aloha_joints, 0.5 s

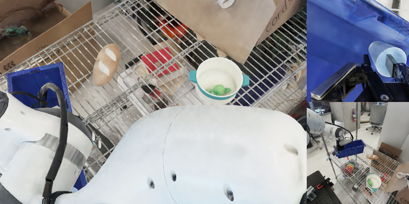R joints 27 59 5 -69 -3 120 -65, 613 375 71, -14 -3 -99, -98 -12 15, 32. Camera 337 332 855, 38 -28 -88, -60 -80 0
[0.470, 1.033, 0.094, -1.210, -0.049, 2.094, -1.143, 0.36]

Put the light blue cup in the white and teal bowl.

[0.464, 1.027, 0.095, -1.249, -0.049, 2.152, -1.147, 0.00]
